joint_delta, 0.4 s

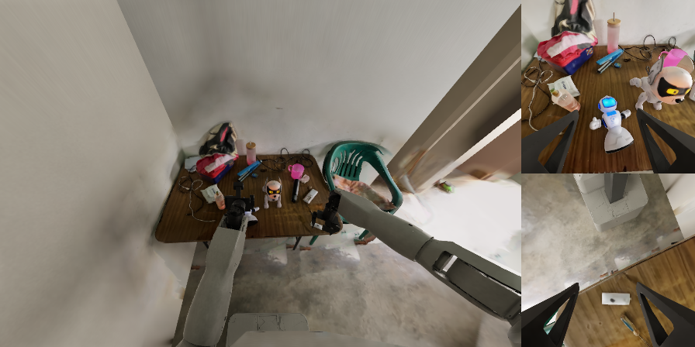R joints -37 -45 62 74 22 43 81, 503 -274 67, -34 15 -93, 41 91 -1, 89. L joints -4 4 -11 -107 12 43 -17, 603 149 219, 85 1 -53, 1 -100 0, 88. Torso joints -205. Base. Camera 158 58 865, 69 -1 -73, 0 -100 1

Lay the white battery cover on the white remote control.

R500500500500500500500501 L500500500500500500500502 B519500500
